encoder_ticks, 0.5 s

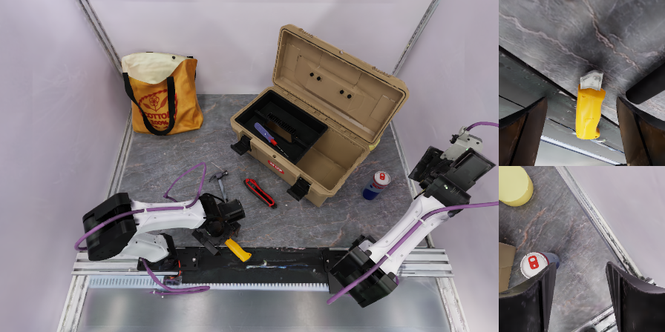R joints -51 52 60 -46 -14 -11, 199 -476 250, 69 -42 -59, -52 -85 -1, 56. L joints -64 77 35 -49 -2 -115, 59 119 16, 2 3 -100, 77 -64 0, 73. Camera -166 9 954, 49 3 -87, 1 -100 -3
1473,2638,2729,1524,1883,1927,56,1316,2928,2444,1490,2027,741,73

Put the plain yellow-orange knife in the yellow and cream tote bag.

1473,2638,2729,1524,1883,1927,57,1312,2925,2438,1505,2024,737,73
